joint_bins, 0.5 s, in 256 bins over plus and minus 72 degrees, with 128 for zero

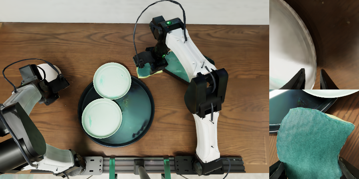R joints 19 137 126 -81 -17 -91, 416 -50 108, -13 26 -96, 92 38 -2, 54. L joints 26 100 52 -22 -3 77, 318 416 36, 28 21 -94, -72 -60 -35, 18. Camera 63 32 788, 34 -2 -94, 0 -100 2

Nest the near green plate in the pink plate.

128 128 128 128 128 128 45 128 122 132 122 128 128 74
